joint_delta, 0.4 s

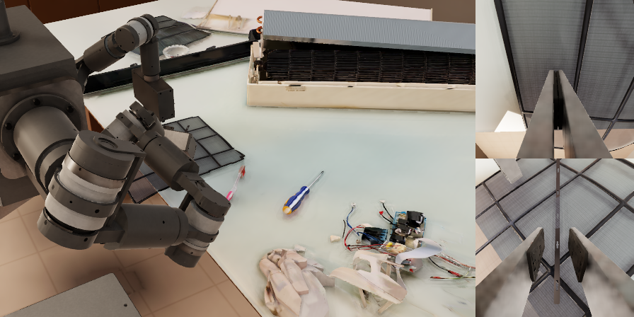R joints 147 -102 2 91 28 -73 -122, 346 84 31, 40 48 -78, 72 -70 -7, 26. L joints -122 -94 138 -103 -26 125 -60, 379 227 20, 0 0 -100, 0 -100 0, 0. Camera -180 -1076 898, 44 70 -57, 85 -53 0

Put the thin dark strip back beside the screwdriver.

R491508497515489495504474 L499498498507498500504500
